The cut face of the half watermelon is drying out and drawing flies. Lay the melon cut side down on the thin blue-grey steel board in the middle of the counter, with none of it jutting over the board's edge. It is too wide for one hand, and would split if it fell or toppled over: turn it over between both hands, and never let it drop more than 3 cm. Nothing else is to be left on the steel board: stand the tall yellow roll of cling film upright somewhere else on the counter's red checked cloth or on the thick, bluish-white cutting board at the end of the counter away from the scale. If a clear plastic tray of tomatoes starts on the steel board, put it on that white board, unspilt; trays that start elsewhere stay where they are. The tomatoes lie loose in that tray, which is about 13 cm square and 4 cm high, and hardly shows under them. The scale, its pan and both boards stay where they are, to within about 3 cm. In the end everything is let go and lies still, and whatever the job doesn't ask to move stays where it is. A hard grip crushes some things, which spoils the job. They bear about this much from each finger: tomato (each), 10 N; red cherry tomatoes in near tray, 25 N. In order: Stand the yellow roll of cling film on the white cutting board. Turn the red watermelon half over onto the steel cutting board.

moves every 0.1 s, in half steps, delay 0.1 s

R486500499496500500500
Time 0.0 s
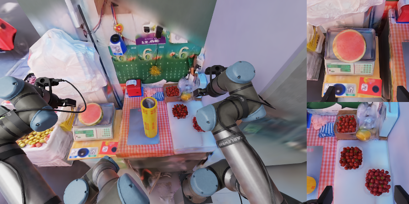C552 R566649374495588547600501508088 L384650359496589546600499509087

R472500500494500500500
R436498499486500499483
R412500500480500499483
R378498499474500496467
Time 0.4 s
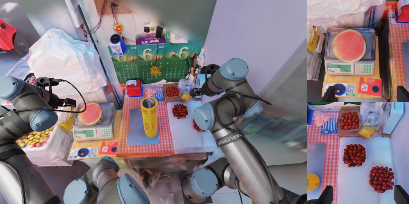C552 R554649374496592539600501508071 L384650359496589546600499509087

R366498500470500496482
R356498500468498496470
R358500498468498498484
R356500498468500498486
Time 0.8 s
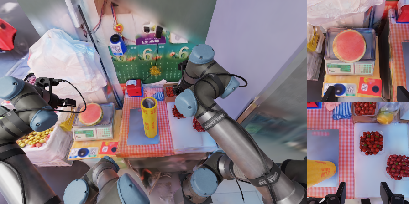C552 R528649374498598520600500508040 L384650359496589546600499509087

R356500498468500498500
R370500499472500498500
R384502498476500496500
R424510498484500497500
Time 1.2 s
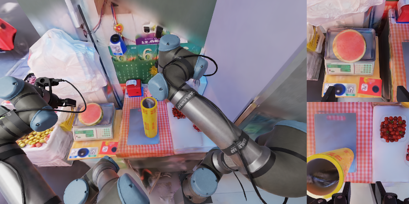C552 R505649373500600503600500508040 L384650359496589546600499509087

R454520499490500499500
R486516501
R492508501
hold
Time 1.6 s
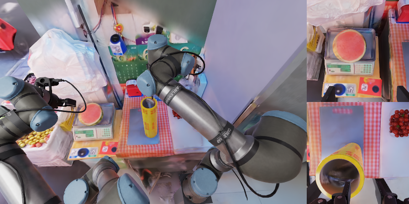C552 R502651373500600500600500508040 L384650359496589546600499509087

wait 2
R500514498
R502528496
R504550494
R504560494
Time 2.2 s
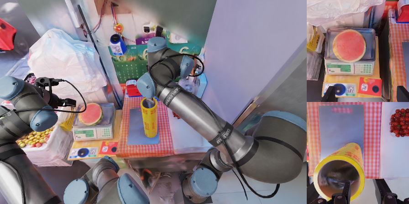C552 R502656373500600500600500508040 L384650359496589546600499509087

R502568496
R500566496
R500554498
R502542498
